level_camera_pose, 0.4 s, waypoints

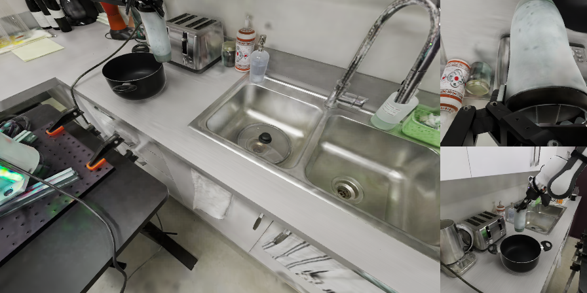R -230 204 732, 24 83 50, -90 0 43, 80. Camera 661, -1 79 62, 100 1 0
R443551433524583550410500543080

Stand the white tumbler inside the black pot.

R411554435513584553403500524039
